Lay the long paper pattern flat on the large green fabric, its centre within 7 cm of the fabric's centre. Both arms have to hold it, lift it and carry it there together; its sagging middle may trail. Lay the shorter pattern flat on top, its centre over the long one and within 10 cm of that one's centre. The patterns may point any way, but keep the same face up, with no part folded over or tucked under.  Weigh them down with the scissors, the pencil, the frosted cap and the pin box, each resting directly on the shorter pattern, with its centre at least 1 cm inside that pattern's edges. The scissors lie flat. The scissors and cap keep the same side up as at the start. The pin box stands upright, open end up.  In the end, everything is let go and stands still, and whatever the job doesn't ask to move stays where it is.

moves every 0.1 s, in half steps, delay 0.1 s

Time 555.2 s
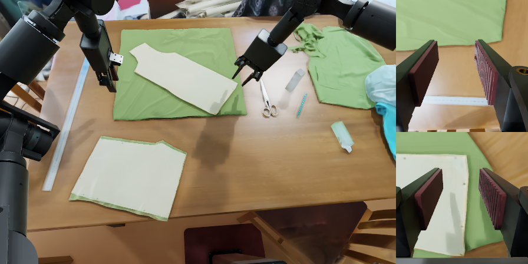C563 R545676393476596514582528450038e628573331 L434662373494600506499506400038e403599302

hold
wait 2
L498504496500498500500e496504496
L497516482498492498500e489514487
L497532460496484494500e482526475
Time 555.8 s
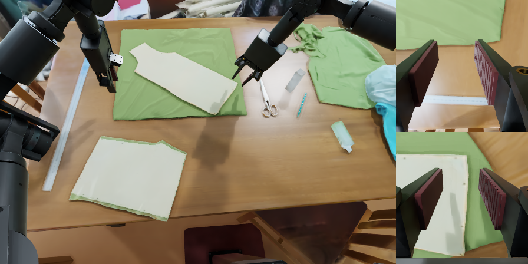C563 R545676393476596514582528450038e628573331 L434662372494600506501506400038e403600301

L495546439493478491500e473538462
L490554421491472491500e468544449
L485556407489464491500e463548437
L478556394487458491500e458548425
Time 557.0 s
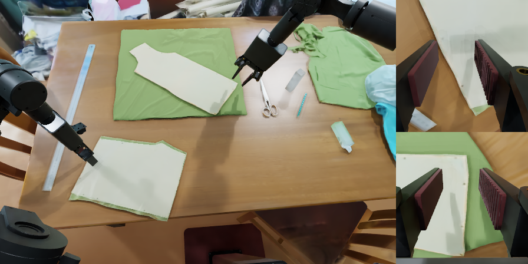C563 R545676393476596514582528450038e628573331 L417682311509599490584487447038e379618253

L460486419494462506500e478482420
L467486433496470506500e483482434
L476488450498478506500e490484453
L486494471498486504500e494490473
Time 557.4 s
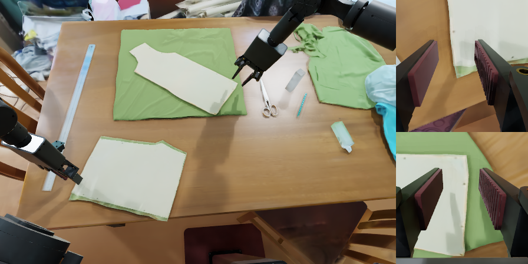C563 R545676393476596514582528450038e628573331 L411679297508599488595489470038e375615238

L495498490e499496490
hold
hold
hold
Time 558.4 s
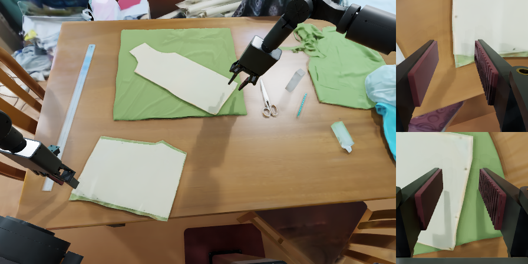C563 R540678387478597514591526468038e624574329 L409679293507599487596490476038e374614235

R400514386515428489500e440516469
R393512373517422489500e439516463
R394508365519420491500e437516459
R396502362519420491500e441516457
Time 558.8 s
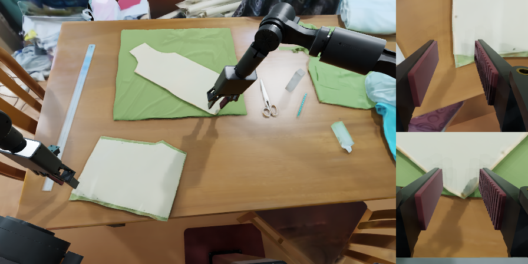C563 R519681363478597513595518524038e612577323 L409679293507599487596490476038e374614235

R404498364521422494500e441516453
R412494369518428495500e449512456
R425494382516436495500e453512456
R438492397514448497500e461510461
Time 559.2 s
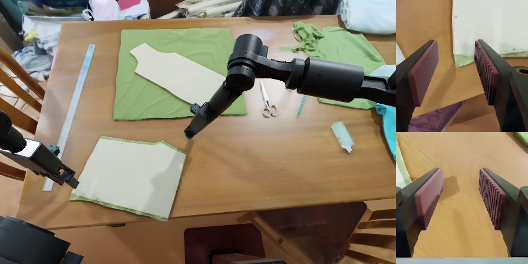C563 R502680339476596514571508570038e602580315 L409679293507599487596490476038e374614235

R456492422512462499500e474506472
R473494454508478501500e485504483
R489498483502492500500e494502494
hold
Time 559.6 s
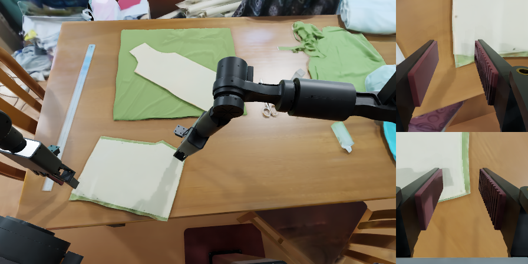C563 R492679322473595515547500588038e596582309 L409679293507599487596490476038e374614235

hold
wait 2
R502508502 L500508500
R504516502500498500500 L502516500
R504518502 L502518498
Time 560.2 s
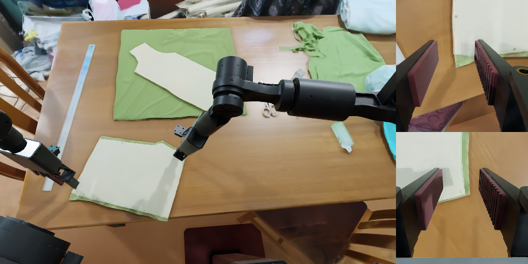C563 R492679323473595514546500589038e596582309 L409679293507599487596490476038e375614235

R502510502 L500512498
R502508502 L500510500500502500494
R502512502500498500500 L502512500500502500494
R502514502 L502512500500500500495
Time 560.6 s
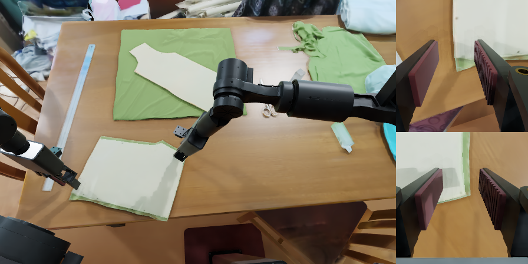C563 R492681323472595514546500589038e597583309 L409682293507599487596490475035e375615234

R502512504 L500512500
R502510504 L500510500
R502508500 L500508498
R500508500 L500508498
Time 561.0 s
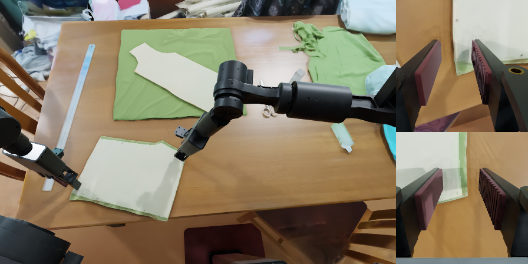C563 R492683324472595514545500589038e597584309 L409684293507599488596490475032e376616233

R500508500 L500508500
R500508500 L500508500
R500506500 L500508500
R500506500 L502506500
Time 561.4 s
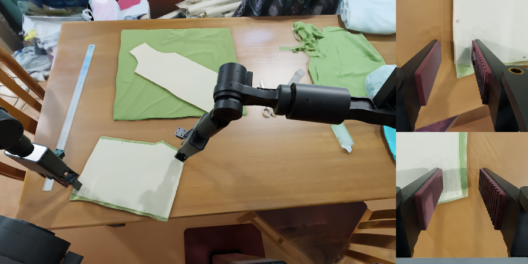C563 R492685323472595514545500589038e597585309 L409685293507599488596490475032e376616233

R500506500 L500504500
R500506500 L500506500
R500506500 L500506500
R500504500 L500506500
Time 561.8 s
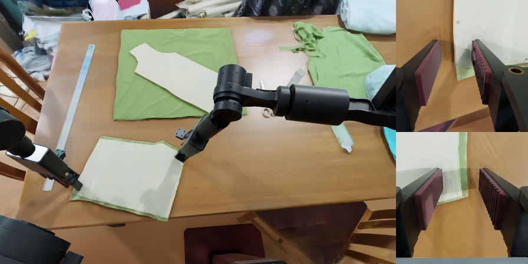C563 R492686323472595514545500589038e597585309 L409686293507599488596490475032e376616233

R500504500 L500504500
R500504500e500512498 L500504498e496492498
R500506500e500514498 L500504498e496492498
R500506500 L500504498
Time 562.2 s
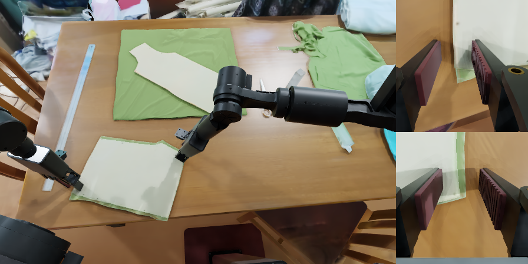C563 R492687324472595514545500589038e597587308 L409687293507599488596490475032e376616232

R500506500 L500506500
R500506498 L500506500
R500504498
R498502498500498500494 L500502502500500500494
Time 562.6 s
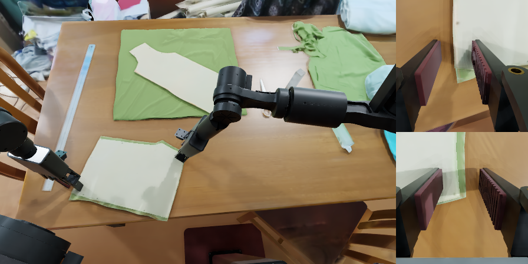C563 R492687324472595514545500589038e597587308 L409688293507599488596490475032e376616232

R498502498500498500494 L500502502500500500494
R500502498500500500488 L500502498500500500488
R502504500500500500488 L500498498500500500488
R502502500500500500488 L502498500500500500488
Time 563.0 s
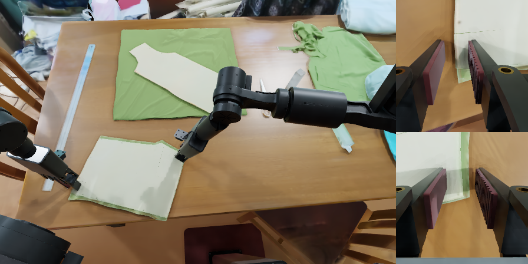C563 R492687323471595514544500590027e597587308 L409688293507599488596491475020e376616232

R502502502500500498488 L500500500500500500491
R502502502500500498488 L500500500500500500493
R504502502500500500490 L500500500500500500494
R502502500500500500492 L498500500500500500495
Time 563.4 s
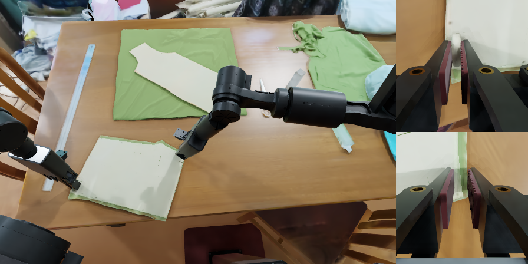C563 R491687324472595514545500589014e596587308 L410688293508599488596490475009e376616232

R502502500500500500494 L498500500500500500495
R500502498500498500495 L500500500500500500495
R500502498500498500495 L500500500500500500504
R502502498500500500495
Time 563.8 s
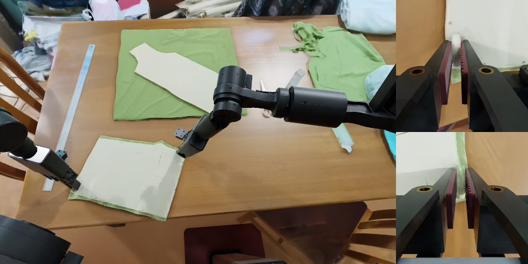C563 R492687324471595514545500589009e597587308 L410688293508599488596490475009e376616232

R502502498500500500504
hold
hold
hold
